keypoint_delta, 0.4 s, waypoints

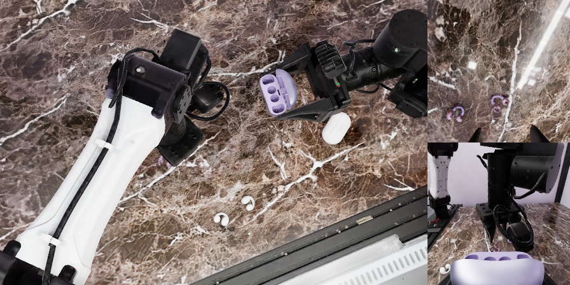R 98 575 186, -95 3 -30, -30 1 95, 64. L -69 668 130, 1 100 -7, 70 -6 -71, 44. Camera 757, 0 98 19, 100 0 0

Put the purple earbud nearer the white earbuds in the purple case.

R500500500488501539512499461 L502524495460496471455491479
